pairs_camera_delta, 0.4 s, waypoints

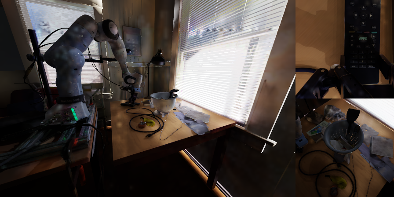R -178 63 1056, -28 89 36, 35 -26 90, 56. Camera 387, 0 -96 -28

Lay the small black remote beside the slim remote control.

position x=+4 y=+2 z=+4 rotation rx=+0.2 ry=+0.0 rz=+0.1 grip=+10
